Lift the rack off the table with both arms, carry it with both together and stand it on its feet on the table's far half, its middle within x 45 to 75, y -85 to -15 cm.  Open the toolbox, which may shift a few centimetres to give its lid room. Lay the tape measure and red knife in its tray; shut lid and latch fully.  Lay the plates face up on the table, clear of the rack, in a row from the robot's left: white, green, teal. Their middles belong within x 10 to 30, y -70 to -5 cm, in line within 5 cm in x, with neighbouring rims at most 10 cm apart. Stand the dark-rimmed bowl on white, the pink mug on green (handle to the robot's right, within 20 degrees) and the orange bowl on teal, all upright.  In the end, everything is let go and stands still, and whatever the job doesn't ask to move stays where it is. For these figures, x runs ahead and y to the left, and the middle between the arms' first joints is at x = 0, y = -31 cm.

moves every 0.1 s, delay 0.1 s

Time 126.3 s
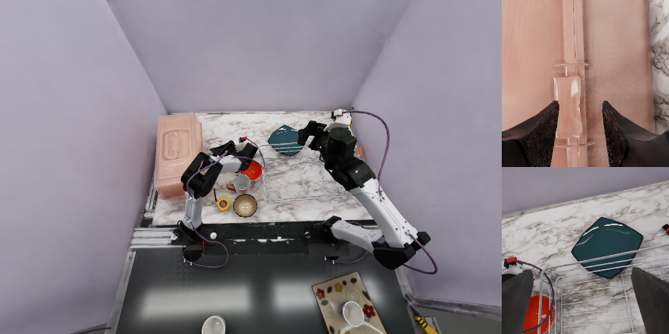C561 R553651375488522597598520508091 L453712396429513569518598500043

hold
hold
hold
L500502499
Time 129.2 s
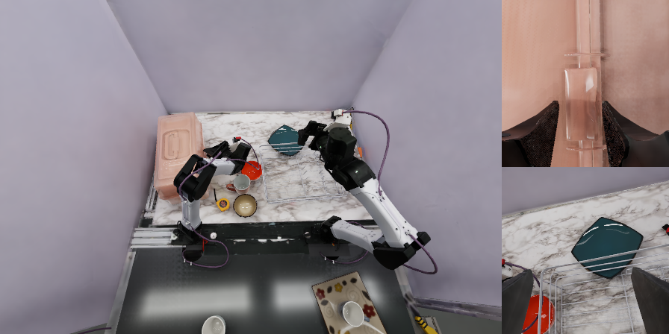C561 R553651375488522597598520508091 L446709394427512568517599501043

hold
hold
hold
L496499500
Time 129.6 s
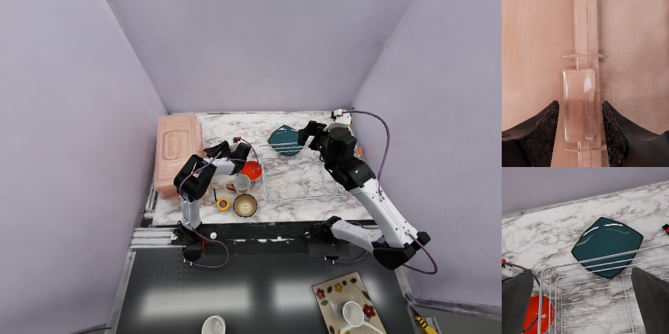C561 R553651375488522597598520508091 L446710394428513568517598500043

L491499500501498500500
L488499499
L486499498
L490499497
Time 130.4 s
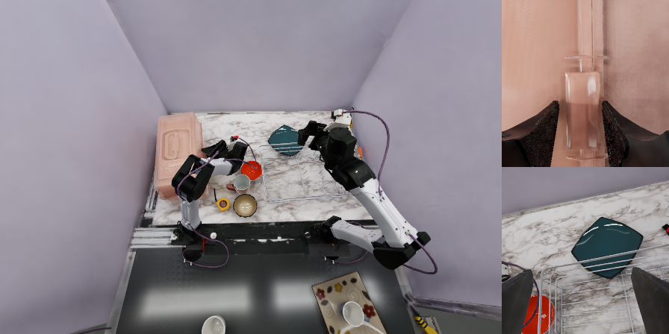C561 R553651375488522597598520508091 L443709395427513567519598502043

L498490497
L500490497
L501488498
L502484498
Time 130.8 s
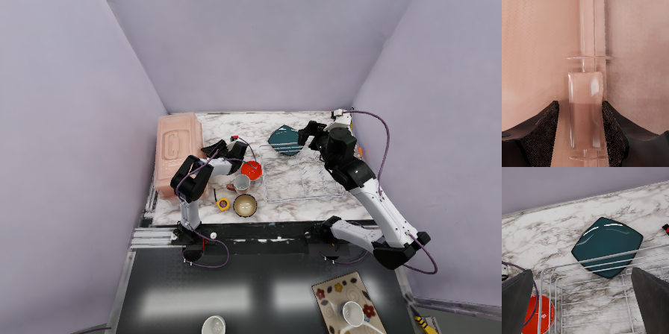C561 R553651375488522597598520508091 L443708395428514568519598500043

L503480498
L503475498502498502500
L503470498503498502500
L502470498504498502500
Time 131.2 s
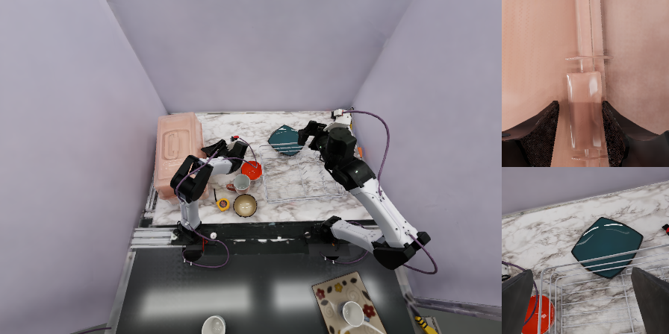C561 R553651375488522597598520508091 L443709395428517568519598496043

L502470498505498502500
L501470497506497502500
L501470497506496503500
L501470497507496503500
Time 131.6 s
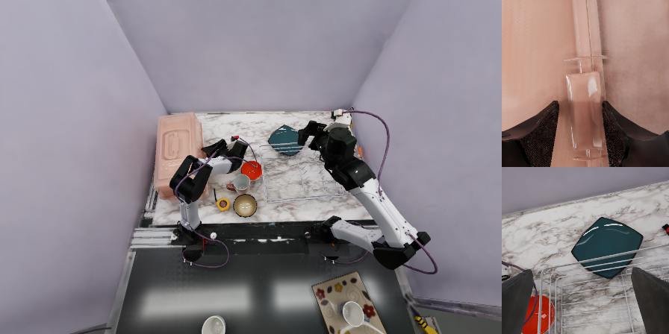C561 R553651375488522597598520508091 L444709395429519568520598494043

L501470497507496503500
L500471497507496503500
L499475497507495503500
L499482497505496504500
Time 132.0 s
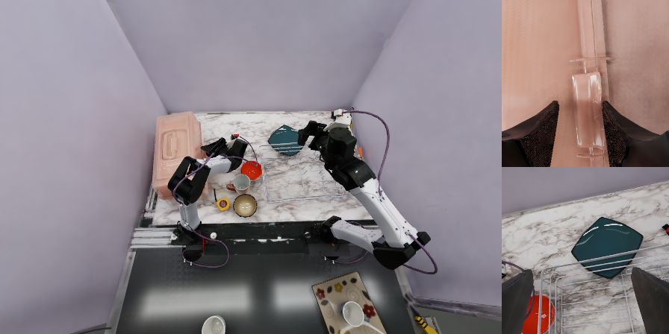C561 R553651375488522597598520508091 L444704395429517569521598497043

L497494497502496504500
L498510497498499503500
L499517499496500502500
L499518499495501501500
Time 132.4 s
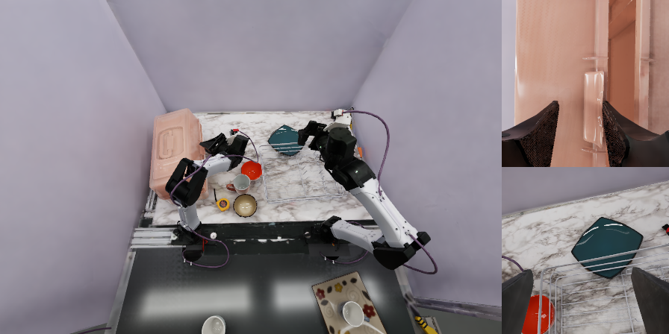C561 R553651375488522597598520508091 L444696395426510567518598505043

L499518499495501501500
L499518499495501501500
L500517499495501501500
L500513499496501500500
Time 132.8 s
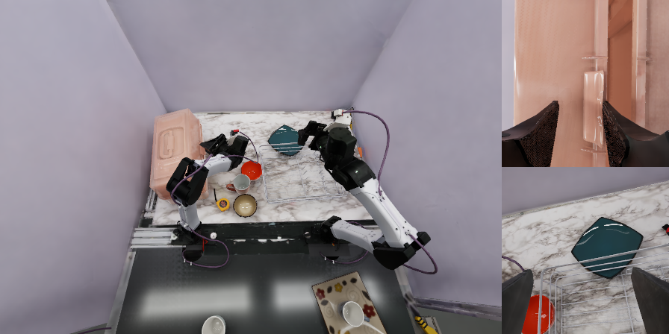C561 R553651375488522597598520508091 L444698395426510566517598504043

L500507500
L500503500
hold
hold
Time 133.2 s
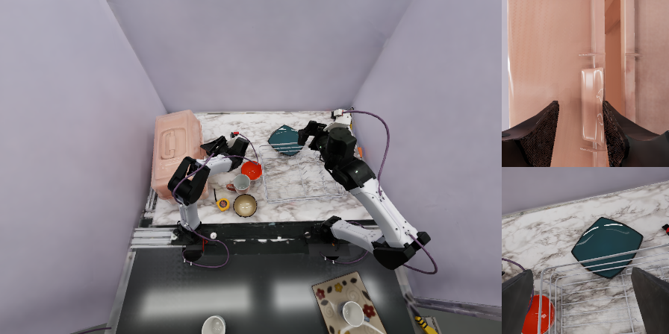C561 R553651375488522597598520508091 L444701394426512566517599501043

hold
hold
hold
hold
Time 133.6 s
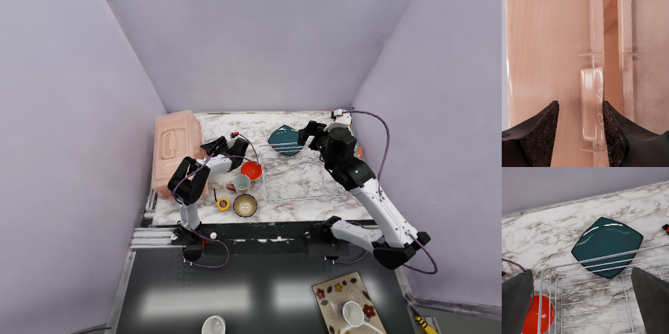C561 R553651375488522597598520508091 L444701394426512566517599501043

R503511510498497496500 L495492500
R507522520495495493500 L489486499
R505521520495495493500 L489486499
R505524524495493491490 L485478499503500498500
R503523525495490490490 L484472500504499496500
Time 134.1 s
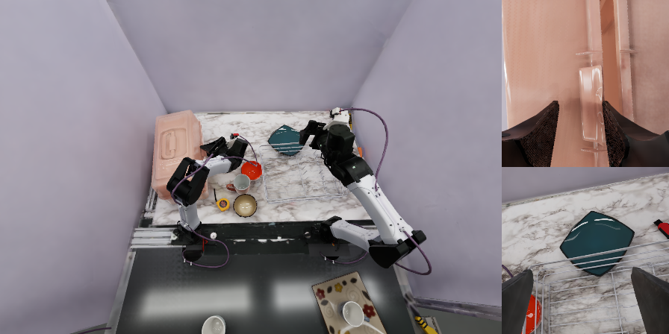C561 R556658379488528595599515507090 L443702394427514567517599498043

R506525529495488489492 L481469499505498496500
R506518524497491492500 L482473499504498497500
R504518524497489492493 L481473499503497496500
R504517524498488492493 L480472498502497495500
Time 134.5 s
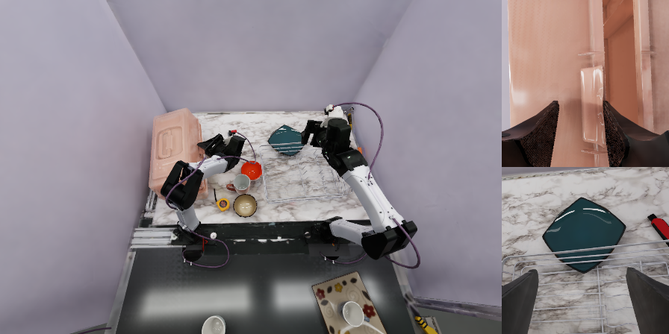C561 R559668386484539591599507514080 L441695394429515569521598500043

R511521531497489490495 L478469497502497494500
R509516526498491492500 L479469498503496494500
R508515526498489492494 L477466497504496493500
R509510527499489492494 L476465497504496492500
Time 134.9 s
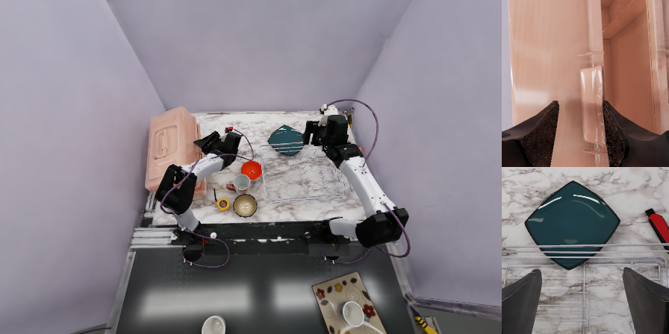C561 R563679392481549585598500521074 L438690393430519569527596500043

R514511532498488491495 L474463496504496490500
R511504528500490492500 L476467496504496492500
R512504527500490492493 L474467495504496490500
R513505526499489492494 L472469494503497488500
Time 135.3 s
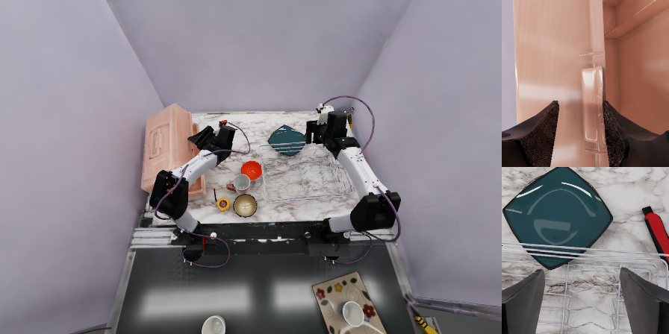C561 R567688398480557580596496528069 L434683393431523569534594503043

R518509530497489491500 L469468494503498486500
R516509525497491493500 L472473494503497488500
R517514522495490492500 L471474493503498487500
R517513521495489492500 L471477492501499486500
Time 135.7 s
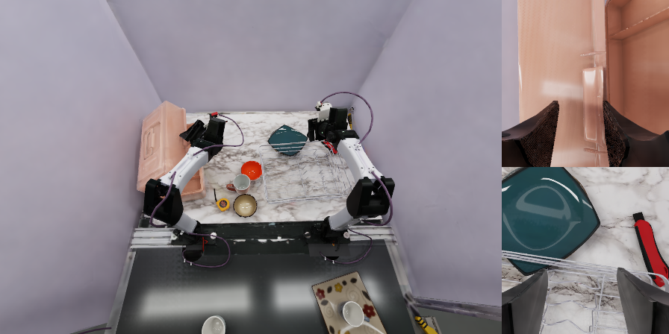C561 R573694405478563575593491535064 L428674392433528569545589507043

R522513527495489491500 L467476492501500484500
R518510521496491493500 L471480492501499487500
R520510520494490493500 L470481490501501486500
R522506521492489493500 L467481489500502484500
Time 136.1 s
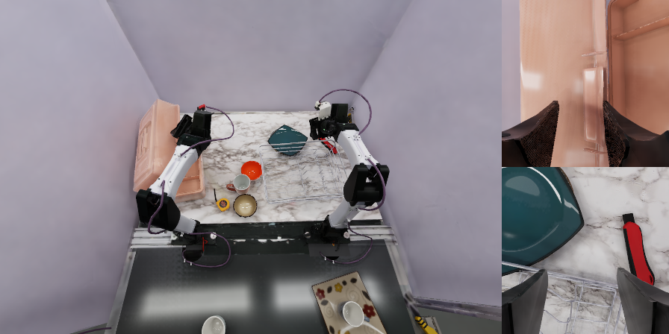C561 R580702412478571567589487543064 L421667390440537571559580508043

R527504526492488492500 L461478487501502481500
R530509525490489492500 L454474485502500480500
R530520517488488492500 L454479486502499482500
R528525514487488493500 L459488488499500483500
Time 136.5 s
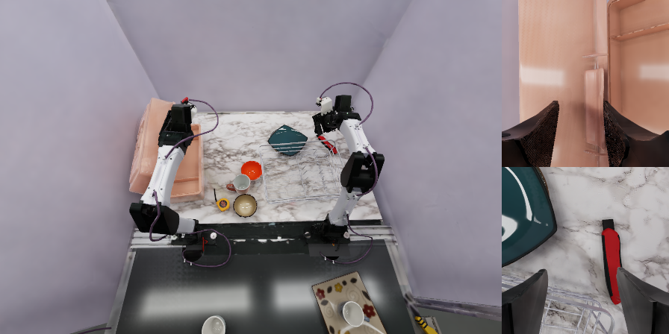C561 R589705422479577560584483551064 L410657387450544575575566511043

R520520507490490495500 L473500492497502487500
R519522505490491496500 L479507495495504487500
R518523504491491496500 L484511497494505486500
R519521509493491496500 L483512497494505486500
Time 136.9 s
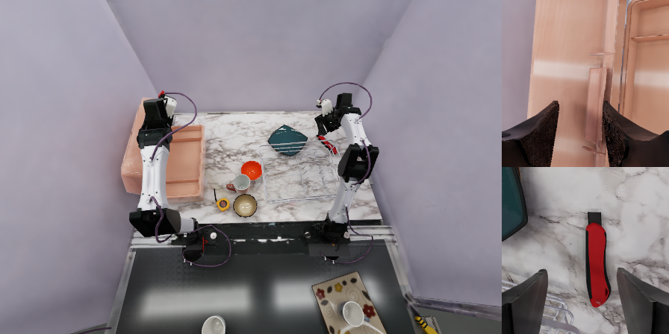C561 R596714425480584550579484559064 L401652385456547577582556513043

R516518505494493497500 L487513497494503489500
R513517501494495498500 L489515498494504488500
R511512501496495499500 L491517499494505488500
R510508504497496499500 L489516499494504487500
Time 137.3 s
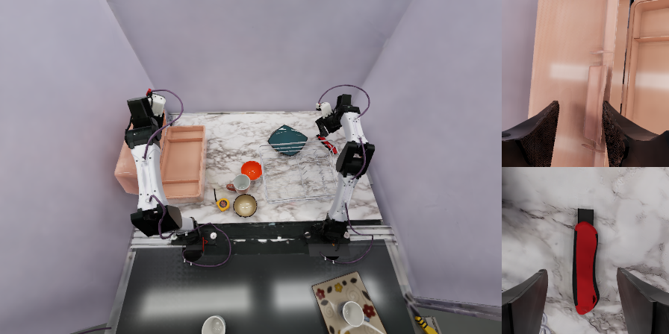C561 R600721427480588544576485563064 L396651384459549577586550514042

R511508504498496499500 L489517499494504488500
R510508502497497499500 L493518500493504489500
R507504499498498500500 L496518500493504489500
R505499499 L497519500493504489500
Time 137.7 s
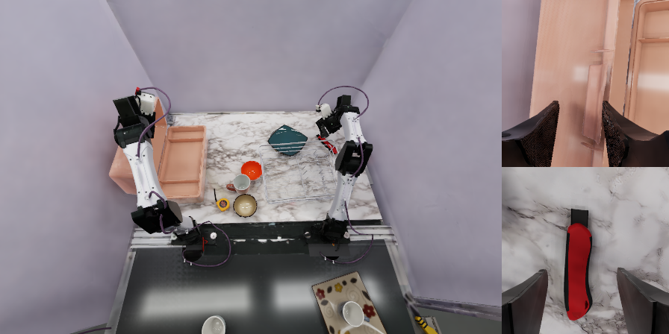C561 R602725428481589541574486566064 L390650383463551578589543514042

R504496499 L496519500494504489500
R504496499 L495519499494504489500
R504496499 L496519499494504490500
R504496499 L499519500494503491500
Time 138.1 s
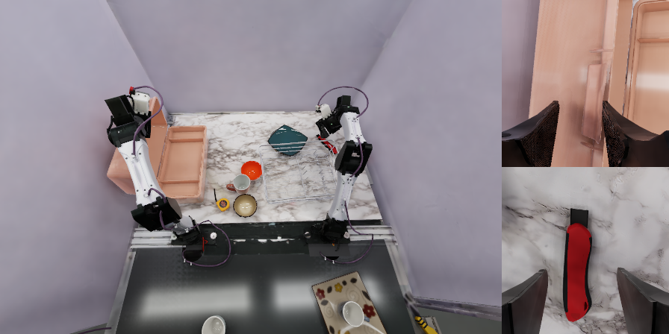C561 R602725428481589541574486566064 L388650383466552578591539514042

R503496499 L502519500493503492500
R502496500 L504519500493503493500
L505519500493503493500
R497500500 L505519500494503494500
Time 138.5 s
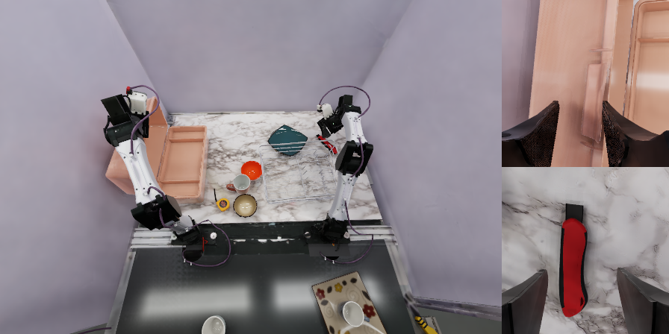C561 R604724428481589541574485566064 L387650383467553578592538513042

R497502500 L505519500494503494500
R498503500 L505518500494503494500
R498502500 L504518500494503495500
R499502500 L504516501495502495500
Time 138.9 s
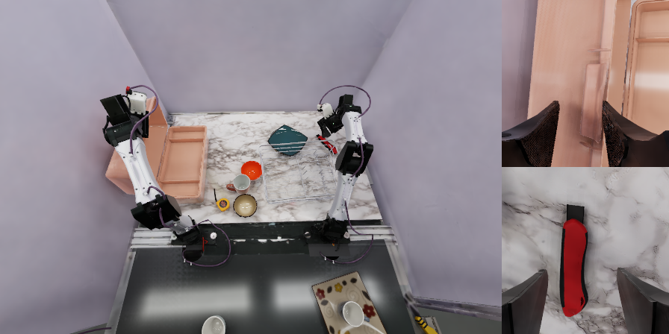C561 R603724428480589541574486566064 L387650383469554578593536512042

R499502500 L503516500495502496500
L503516500495502497500
L503516500495501497500
L503516500495501497500
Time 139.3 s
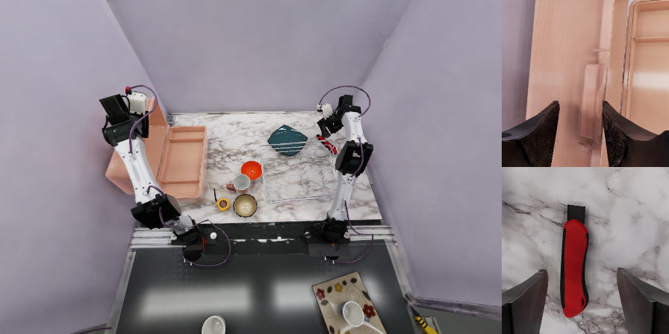C561 R603724428480589541574486566064 L387650383470554579593535512042

L502515500495501497500
L502515500495501497500
L502515500495501497500
L502515500495501497500
L502515500495501497500
L502515500495501498500
L500507503
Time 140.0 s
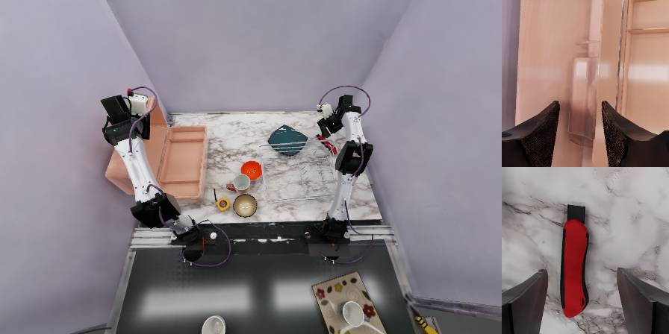C561 R603724428480589541574486566064 L388656382472561574594532509042

L501494504504501501500
L501494504504501501500
L501494504504501501500
L501494504504501501500
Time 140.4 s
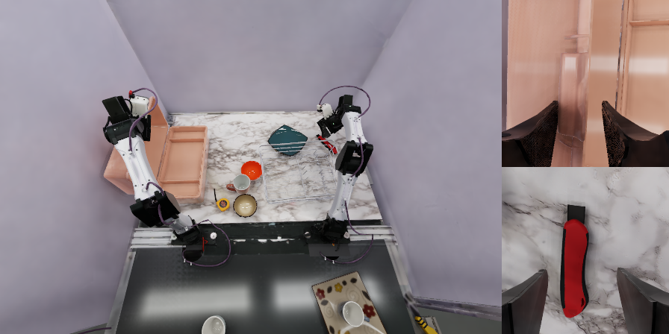C561 R603724428480589541574486566064 L387656382472561574594533509042

L501494504503501501500
L501494504503501501500
L501494504
L500494503
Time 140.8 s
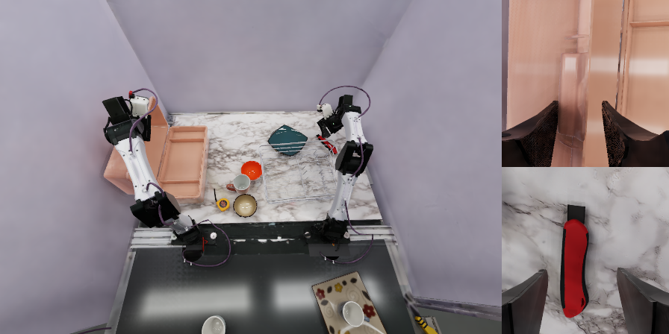C561 R603724428480589541574486566064 L387656382472561574594533509042

L500495503
L499495502
L499495501
L499495500
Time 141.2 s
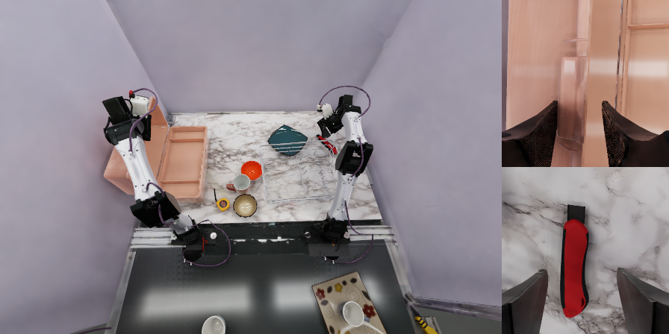C561 R603724428480589541574486566064 L388656383473560575594532508042

L499495500
L499495500
L499495500
L499496500
L499495500
L499495500
L499496500
L499496500
R500509500497503498495 L501487500
R499518499494507496495 L503479500
R500530499490511493494 L505471500
R500535499488514491500 L506474499
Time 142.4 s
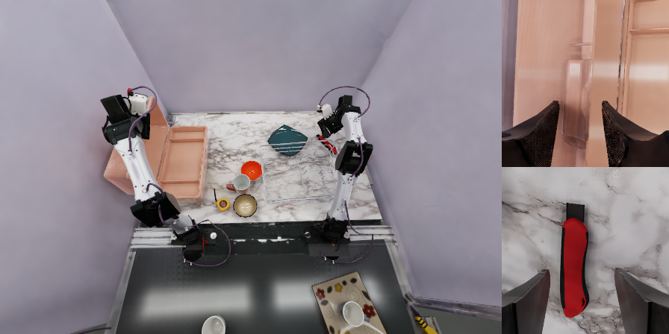C561 R604726427482590539575487565059 L388651383472557577594534510042

R499527500491512492500 L505490497496499498500
R501519498493510494500 L504500495493498497500
R504510497496508495500 L503503495492498497500
R505507499498506496500 L503500496493498497500
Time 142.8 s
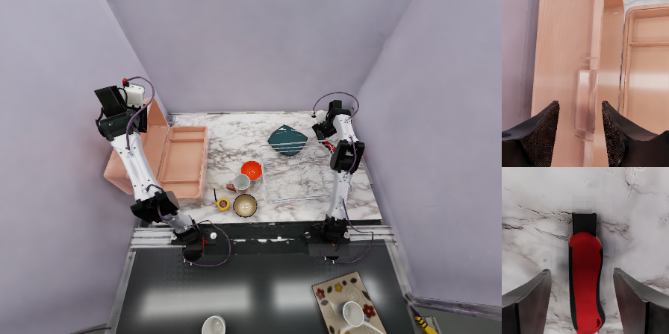C561 R602737427490595531579488560057 L389643384472554579594534510042

R504508500498505497500 L502500495494498498500
R504511500498504498500 L501504493494498499500
R503513500498503498500 L500508493494498499500
R503513500499502498500 L499509495494498499500
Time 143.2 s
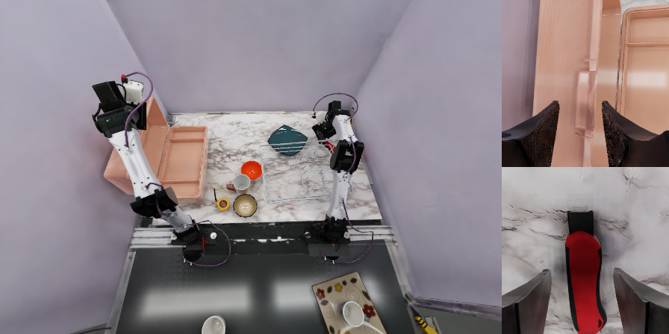C561 R603739427493595530581488558057 L390641384473555579594532510042

R502512500 L499508496495498499500
R502512500 L499507496496498500500
R502511500 L499506497496498500500
R502511500 L499504498
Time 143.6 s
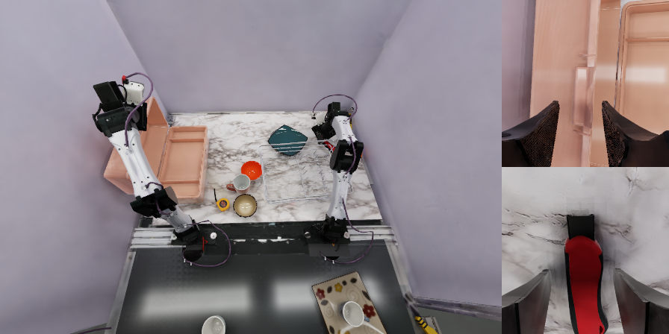C561 R603740427493595530581488558057 L390642384473558577594532509042

R502511500 L499503499
R502511500499502498495
R502511500499502498495
R502510500 L500497500
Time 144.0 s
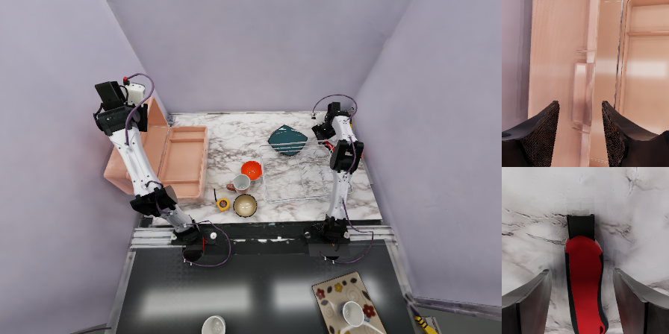C561 R603740427493595530581488557055 L390643383472560575594532510042

R503510500 L500497500
R503510500 L500498500
R503510500
R502510500499501499495
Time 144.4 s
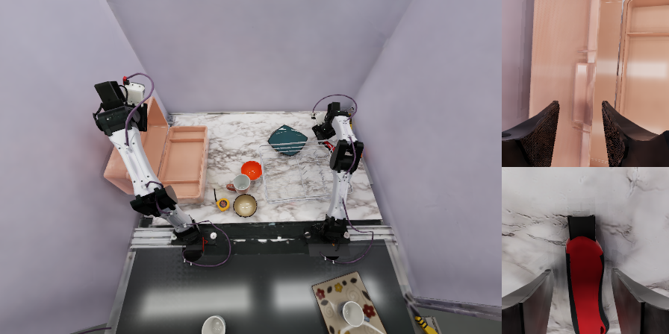C561 R603740427493595530581488557053 L390643383472560575594532510042

R502510500499501499495
R502510500
R503510500
R503510500
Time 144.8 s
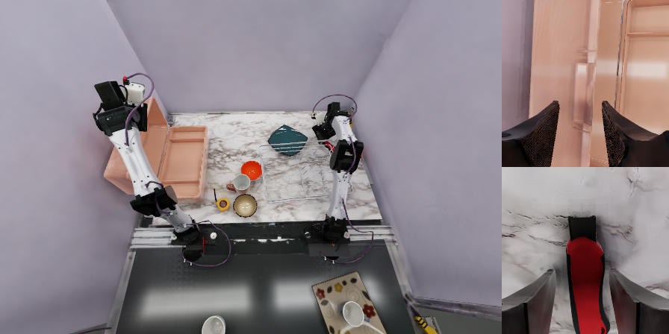C561 R602740427493595530581488557049 L390643383472560575594532510042

R503510500
R503510500499501498495
R503510500499501498495
R503510500
R503510499
R504510499
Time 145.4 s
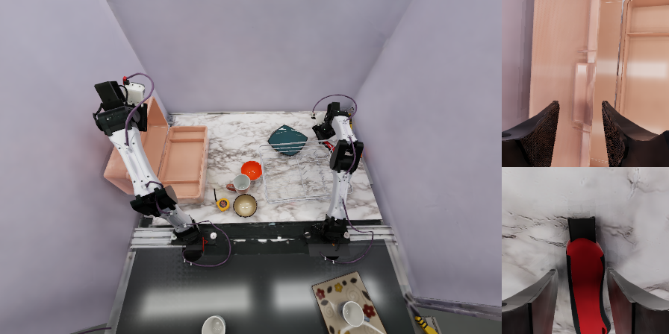C561 R602741427492595530581488557045 L390643383472560575594532510042

R504510499
R504510499498501498460
R503510499498501498460
R504509499498501498468 L501498500
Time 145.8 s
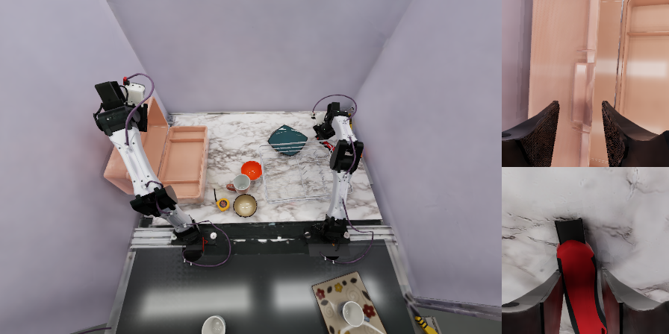C561 R602741427493595531581488557033 L390643383472560575594532510042

R503509498498501499468 L501498500
R502509498498501499468
R502508498
R502508498
R502508498
R502508498
R502508498
R502508498
R502508498
R502508498
R502508498
R502508498
R502508498
R502508498
R502508498
R502493498499500499490 L511499500504500496500
R502478498501500499490 L521498500507500493500
R502478498 L521498500507500493500
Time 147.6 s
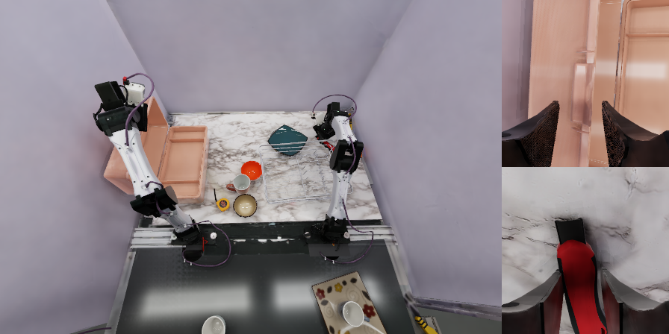C561 R603741427493595531582487557033 L392643383473559576595530510042

R501463499504500499490 L526497502509500491506
R500448499507500499490 L527499504510499488506
R498434500510500499490 L532504504510498485505
R499434499510500499490 L524503505508499488500
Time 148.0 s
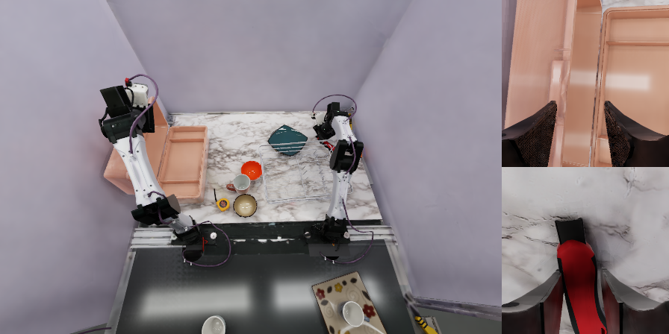C561 R603741427494595530582487556033 L399641381477554581597523512047

R497421500513500500490 L523501504509499488500
R497425501513500500490 L513500505506499492500
R496419500514500501490 L519504504506499490500
R494416499515500501490 L524504504507499489500
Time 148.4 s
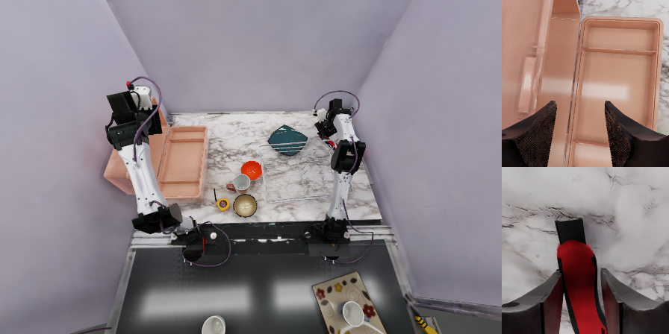C561 R604733428496594535582483555033 L405640380481550585598512514047

R494426498513500501490 L520505504505500490500
R494430498513500501490 L514503503505499492500
R493424498514500501490 L514501503506499491506
R492417498516500502490 L521506502506500488506
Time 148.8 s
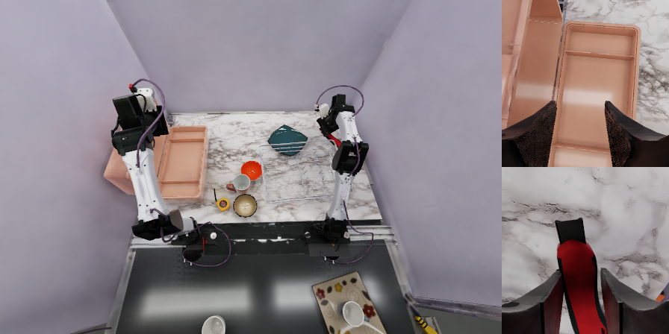C561 R604724428497591541582479554033 L411640380485545588599503515049

R492424497515499502490 L519507502504500490500
R491415498517499502490 L522504502506501489500
R492423498516499502490 L513502504504500492500
R492428498515499502490 L510506504503500493500
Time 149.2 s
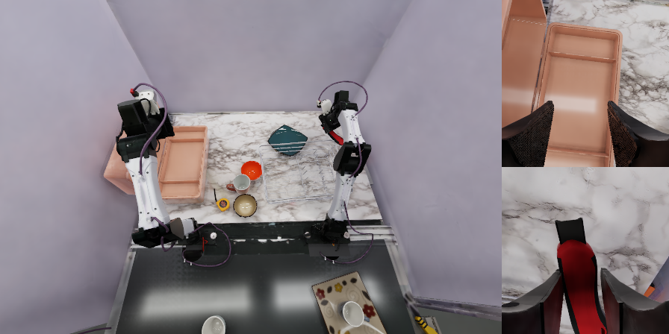C561 R604717428497589545582476552033 L417641378490542590599494514053

R489422498517499502490 L514506503503500491500
R489427498516499502490 L512507504502500492500
R487416499520499503490 L519508501503501490500
R488421499518498503490 L513505502503501492500
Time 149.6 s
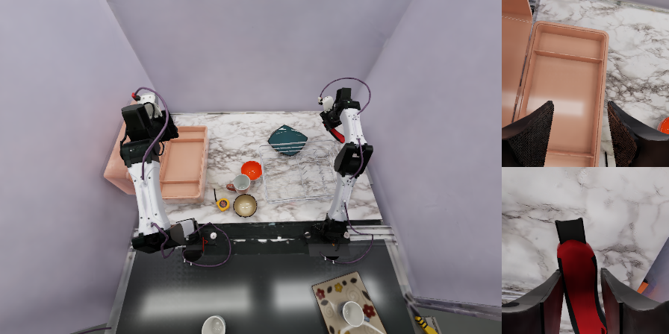C561 R603710429497587549582474551033 L421641377493539592598485513053

R489429499517498503490 L509506503502500494500
R488423499519498503490 L512506502503500492500
R488430499518498503490 L509506504502500494500
R488429499518498503490 L510508503501501494500
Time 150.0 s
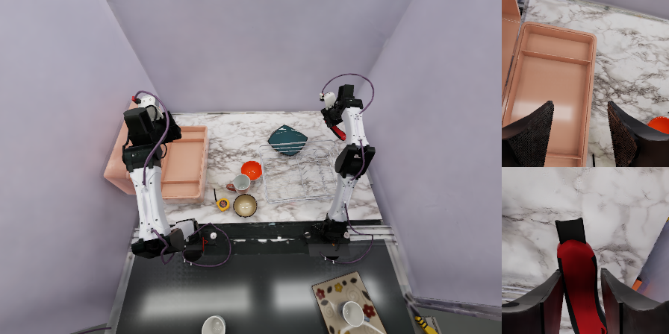C561 R603704429497584553583472549033 L424642375496537593597479512053

R475427498518498507490 L515507501503501491506
R462428495516498512490 L523510498504502487506
R464434495515498511490 L521511498502502488500
R462433494515498512490 L520507498503502488500
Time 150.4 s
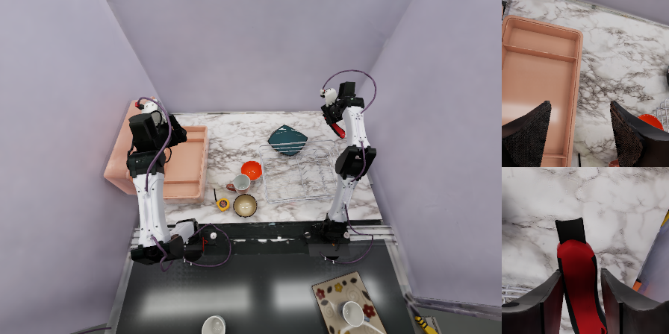C561 R598700429494582557584473547033 L429644373500534594595472510058

R458435491513498515490 L520506499504502486500
R468436491513499513490 L516510502502502489500
R460439488511498516490 L520512498502502487500
R454441486510498518490 L521508498503502486500
